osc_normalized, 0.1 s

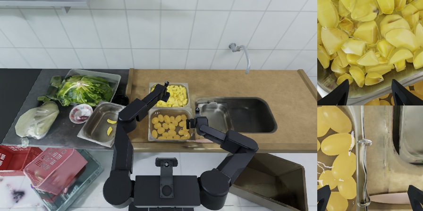R 445 -234 285, 31 -1 -95, -1 -100 1, 100. L 648 -5 327, 22 -10 -97, -43 -90 0, 56. Camera -106 44 1352, 56 -2 -83, -1 -100 1

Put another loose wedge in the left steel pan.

[0.000, 0.000, 0.000, 0.000, 0.000, 0.000, -0.99, -0.002, 0.002, -0.059, 0.002, -0.001, -0.009, -0.12]
